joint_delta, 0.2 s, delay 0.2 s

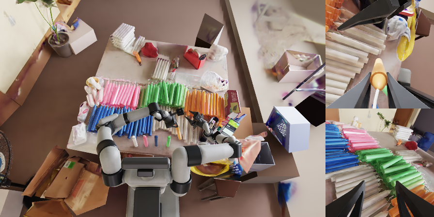R joints -56 67 -98 -80 53 -56 -13, 428 -247 220, 67 72 -19, 74 -63 25, 46. L joints -50 16 -61 -106 57 63 -12, 346 -162 227, -10 -60 -80, -95 -18 25, 22. Camera -158 -49 1376, 48 -2 -88, 0 -100 2

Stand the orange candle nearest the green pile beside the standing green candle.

R509509521523537491453501 L478449426484446522541489
